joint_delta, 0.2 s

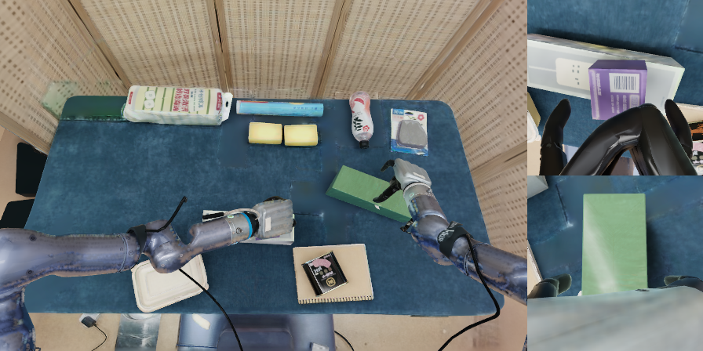R joints 64 -64 -2 -81 11 30 -33, 502 -346 109, 3 49 -87, 92 -36 -17, 97, tips -12 76 137, -18 158 142, -26 78 90, -36 77 70, -51 84 61. L joints -86 -77 -9 -94 55 19 46, 391 -26 137, -1 14 -99, 14 -98 -14, 96, tips 27 69 135, 39 152 139, 37 73 85, 46 78 65, 62 74 56. Camera 230 -13 859, 36 0 -93, 3 -100 1

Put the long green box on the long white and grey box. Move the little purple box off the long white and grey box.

R483480508506480510508500 L506481513504499516509500
